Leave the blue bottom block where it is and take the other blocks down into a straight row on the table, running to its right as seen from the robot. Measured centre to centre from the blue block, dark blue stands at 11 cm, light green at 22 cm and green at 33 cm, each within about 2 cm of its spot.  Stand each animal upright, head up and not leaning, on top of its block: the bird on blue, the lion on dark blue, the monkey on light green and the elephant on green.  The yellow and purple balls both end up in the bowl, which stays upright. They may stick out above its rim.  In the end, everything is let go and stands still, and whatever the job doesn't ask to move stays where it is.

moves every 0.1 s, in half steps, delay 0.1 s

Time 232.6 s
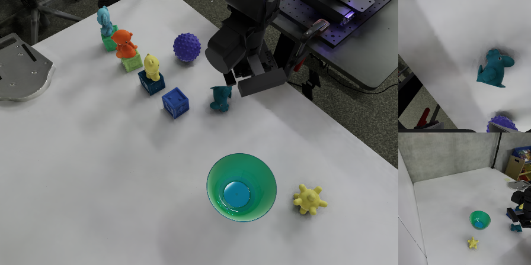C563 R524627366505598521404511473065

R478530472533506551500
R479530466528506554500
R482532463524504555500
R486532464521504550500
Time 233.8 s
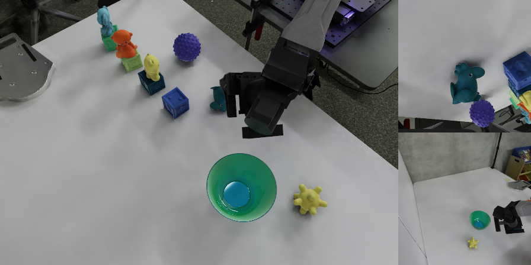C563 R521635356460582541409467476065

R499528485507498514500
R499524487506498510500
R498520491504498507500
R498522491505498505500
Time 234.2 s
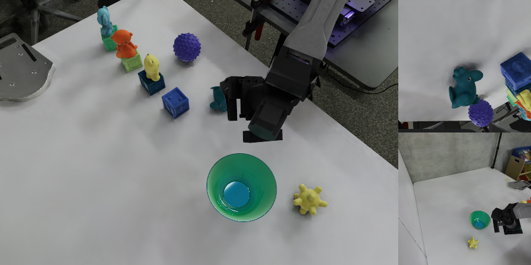C563 R521636354456579542410463475065

R499522494505498505500
R499522494505496503500
R501518496505496503500
R501512496
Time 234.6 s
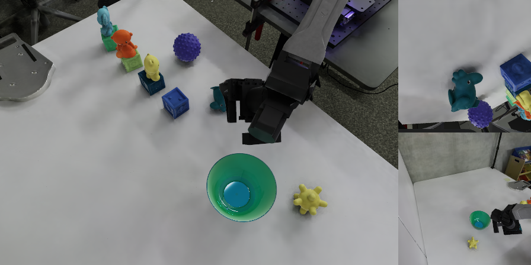C563 R521638354455578543411462475065

R499504496
R497498495
R499498498
hold
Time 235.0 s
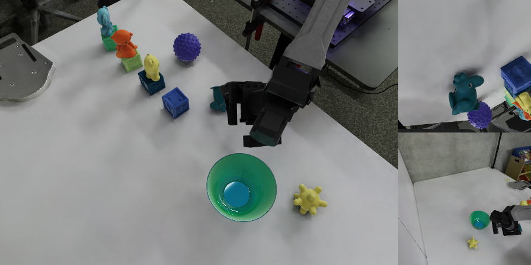C563 R521638353453577543412461473065

hold
hold
R489518514506504493507
R478532524509506490507
R475540527511506488506
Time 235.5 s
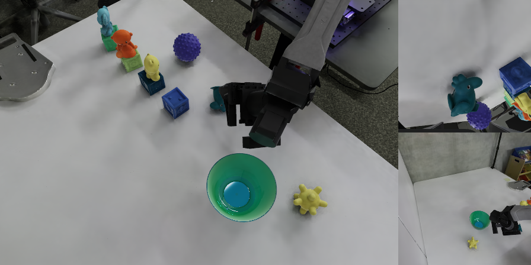C563 R520640353453577543412461473067

R479540530509506490500
R482534523504504491500
R489528512501502494500
R492524508
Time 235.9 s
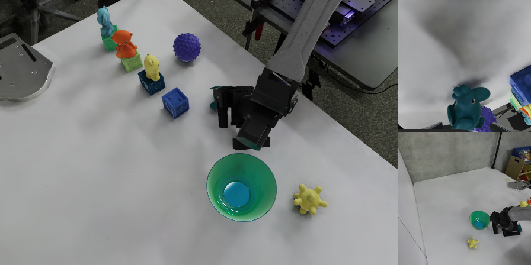C563 R518646357457576548410465474069

R492518506
R492516508
R492518508
R492522508
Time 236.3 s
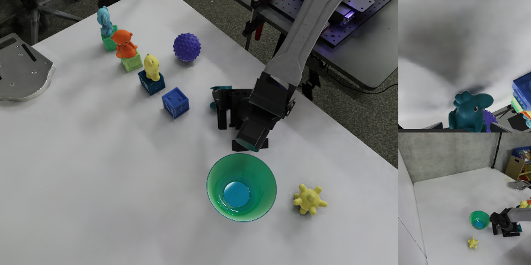C563 R517648357457576548410466474069

R493522511
R494518509
R494510509
R494508509
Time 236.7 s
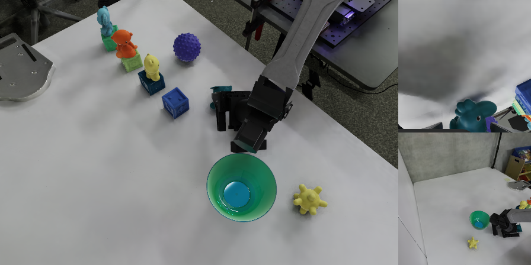C563 R517651357457576548410466474069

R494506509
R494506507
R494504507
R494504507
R496504507
R499504504
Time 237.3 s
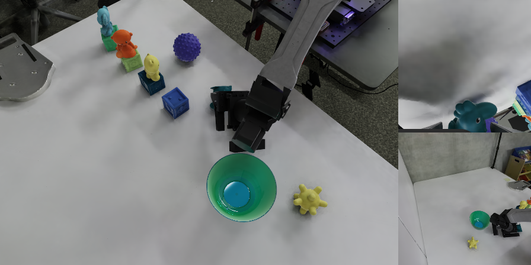C563 R516651358457577548410466474069

hold
R504502499
hold
hold
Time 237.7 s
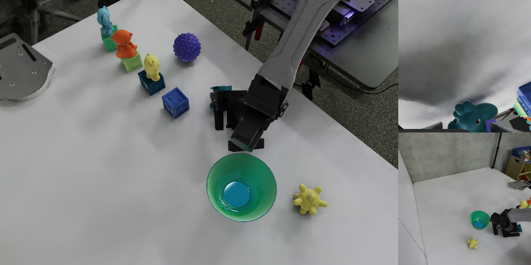C563 R516652358459577548409467475069

hold
R500500500500500500495
R500500500500500500495
R500500500500500500495
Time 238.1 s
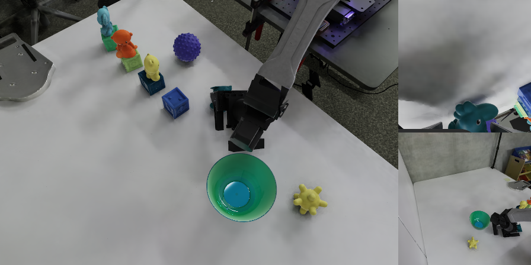C563 R516652358459577548409467475066

R500500500500500500490
R500500500500500500495
R500500500500500500490
R500500500500500500490
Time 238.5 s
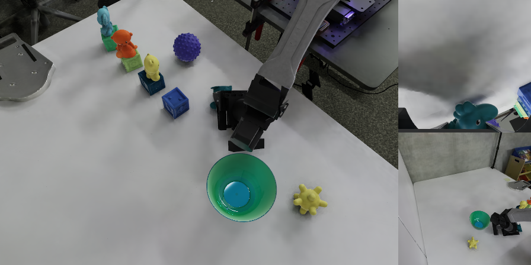C563 R516652358459577548409467475052

R500500500500500500490
R500500500500500500490
R500500500500500500495
R500500500500500500495
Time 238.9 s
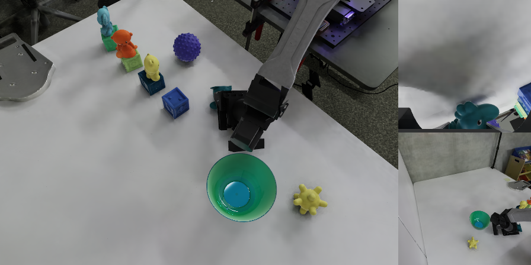C563 R516652358459578548409467475046

R500500500502500500495
R500500500502500500505
hold
hold
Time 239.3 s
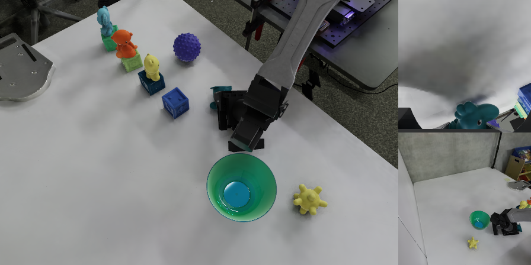C563 R516652358459578548409468475046

hold
R495488495498500501500
R492476490495500505500
R487462485492500506500
R484448480488500507500
R481438477488500509500
R479428475486500509500
R477422474485500511500
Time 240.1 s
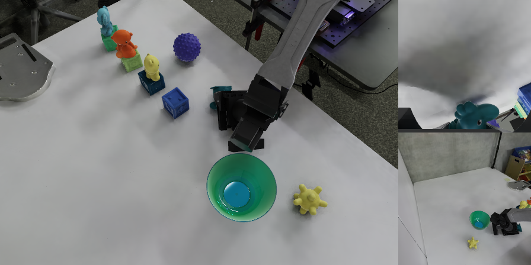C563 R516651358459578548409467475046

R477418474485500511500
R480428479488500509500
R483440484490500508500
R485446486490500506500
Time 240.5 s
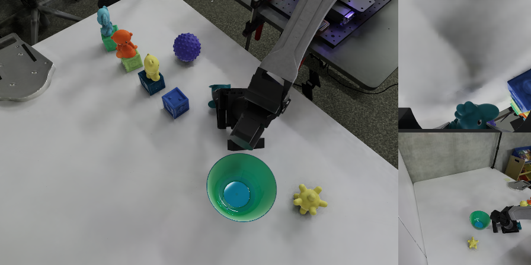C563 R515647356457578546410465476046

R485448486490500506500
R485448486490500506500
R485448486490500506500
R486454489492500506500
R492468492495500505500
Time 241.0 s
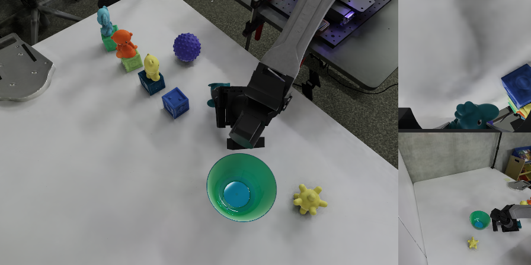C563 R514644355456579544410463477046

R496486499
hold
R501504504
R501504504
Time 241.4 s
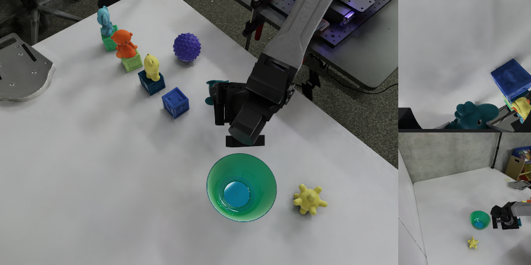C563 R513640354455579542411461478046

R501504504
R501504504
R501504502
R501504502
R501504502
R501504502
R501504502
R493480496494504507500
R484456490487508513500
R473450485478514525500
R465444482469518536500
R463448481466522541500
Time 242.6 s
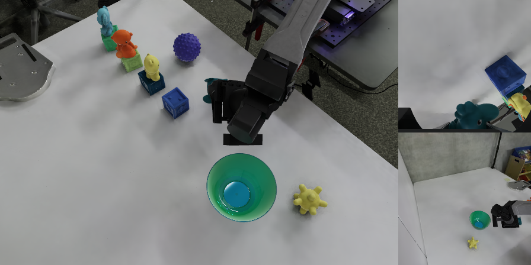C563 R510637353451578539413454482046

R470456489470524540500
R473468492470524538500
R475472494470526538500
R474470496468526538500
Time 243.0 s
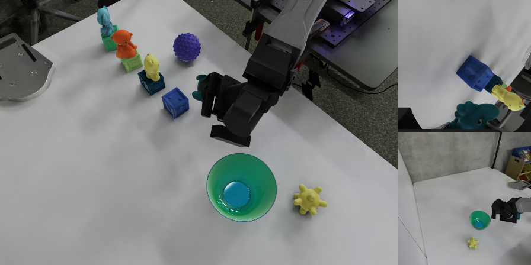C563 R505632349439572532423436499046

R473466494466526537500
R472466495466526537500
R473466494464526539500
R475470494465524537500
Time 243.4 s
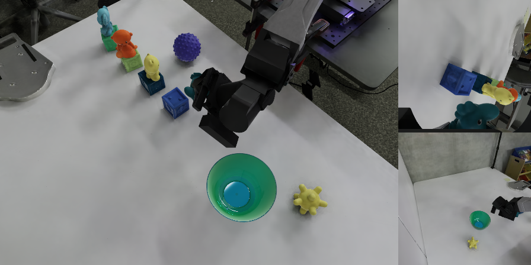C563 R500630347429565529438424519046

R478472497465524537500
R478472499465524535500
R478472499465526535500
R478474499463526534500
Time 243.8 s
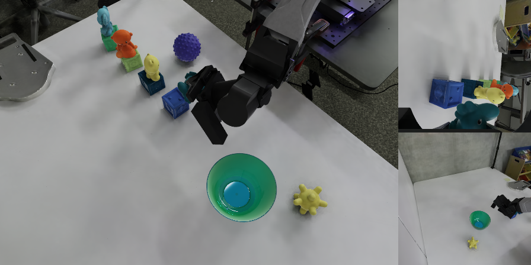C563 R495628346421555526456419538046

R478476499461524536500
R480478499461524534500
R481478502464524532500
R481480502461524534500
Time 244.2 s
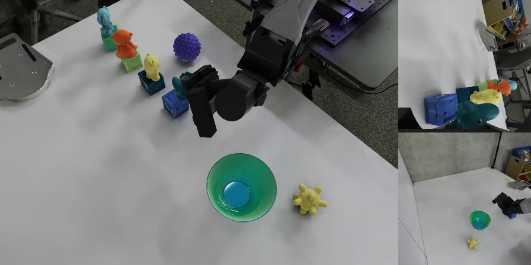C563 R491627345415545526476422557046

R483482502461524534500
R485486505462522532500
R485486505461522534500
R486490507462522532500
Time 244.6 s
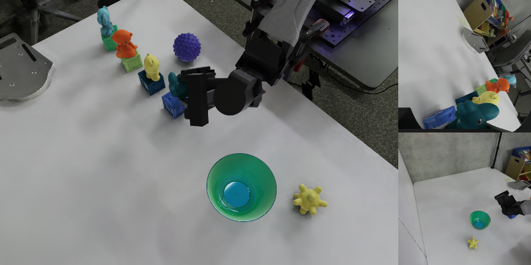C563 R488626344410535528496432573046

R488492509462522532500
R487496511462522532500
R489502514462522530500
R492508517463522528500
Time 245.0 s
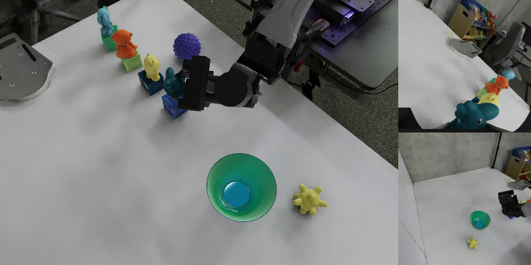C563 R484624344408524531516450585046

R494516517463520528500
R496524518464520529500
R497530520465520527500
R500546525467520525500
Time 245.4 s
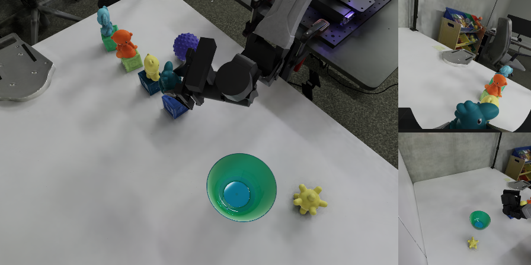C563 R482621345408515536531475591046

R504562528468520523500
R508576527483514512500
R509576521493508504500
R509568514
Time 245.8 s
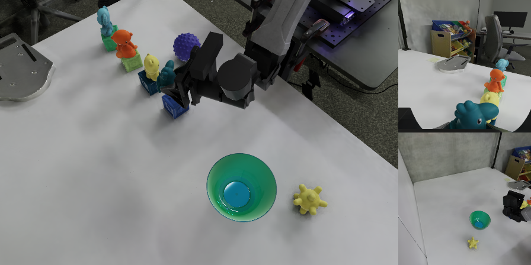C563 R480624346410509542542495591046

R508560510
R508558508
R506558508
R506556508
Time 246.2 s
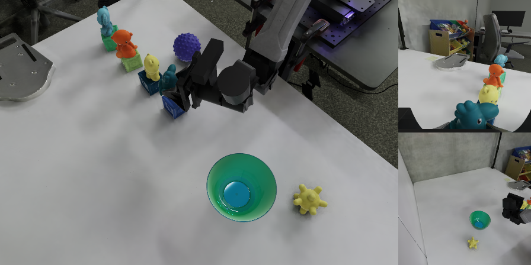C563 R481628347410509543543496590046

R505548505
R505540505
R503534503
R503532503
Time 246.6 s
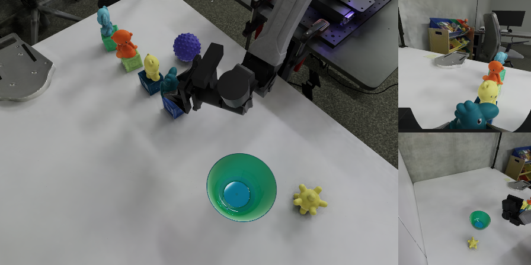C563 R481630348410509543543495590046

R503532503
R503532503
R503528503
R501516502
hold
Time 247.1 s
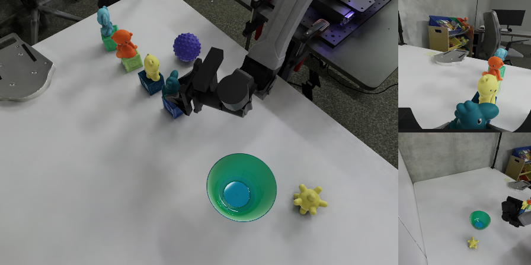C563 R482634348410510543543494590046

hold
hold
hold
R502508499501502502500
R502514499503506503500
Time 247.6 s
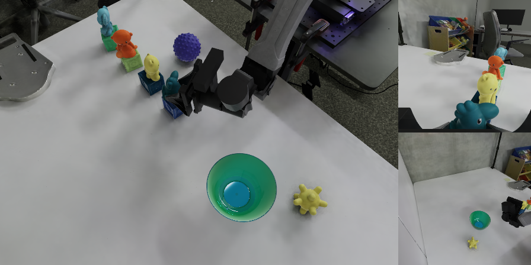C563 R482634348410509543543496590046

R504518501506506501500
R504516501506504499500
R503508497
R500504492
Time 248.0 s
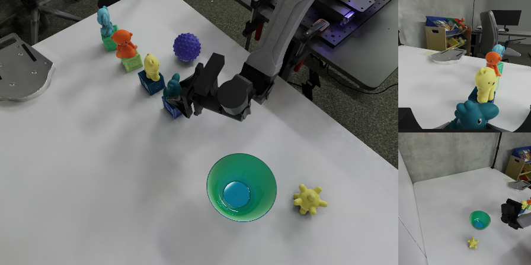C563 R482638349411508545545496589046

R498504491
R500506492
R500508492
R501510494
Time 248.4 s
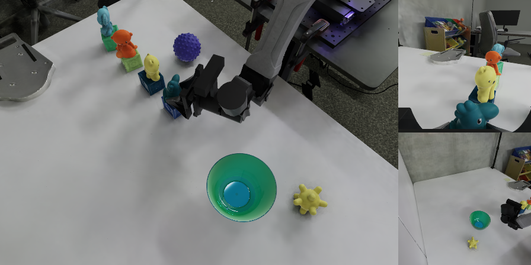C563 R482639349411507546546497589046

R501510494
R503510495505498497500
R502510492505498497500
R502510492505496497500
R503510495505496497500
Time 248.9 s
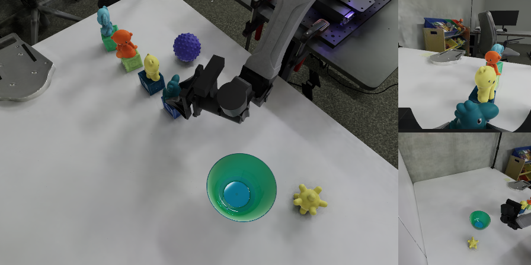C563 R482639349412507546546498589046

R503510495505496495500
R503510495505496495500
R501508494
R501508496
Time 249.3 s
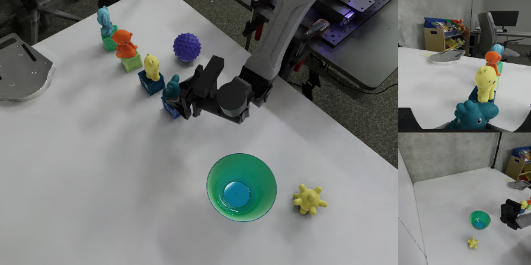C563 R481639349412507546546496589046

R500508498
R502508499
R502506500
R502506500
R502506500
R502506500
R502506500
R502506500
R502504500
R500504500
R502504500
R502504500
R500502500500500500524
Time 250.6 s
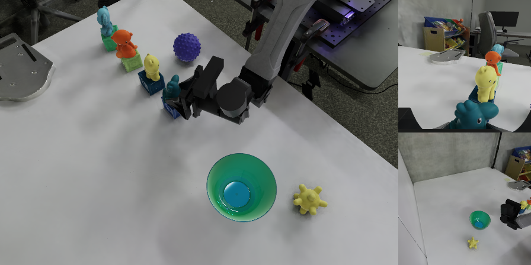C563 R481639349412507547546496589046

R500500498500500500524
R500498500500500502516
R496478499497504505500
R499462494492504508500
